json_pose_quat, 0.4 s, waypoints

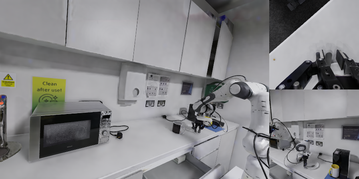R 473 -210 25, -8 6 -99, 61 79 0, 30. Camera -119 965 501, 86 -50 -10, -49 -86 12
{"arm": {"position": [0.473, -0.210, 0.025], "rotation": [0.050, -0.320, -0.946, -0.016], "gripper": 0.030}}

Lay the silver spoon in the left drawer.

{"arm": {"position": [0.473, -0.211, 0.026], "rotation": [0.052, -0.318, -0.946, -0.017]}}
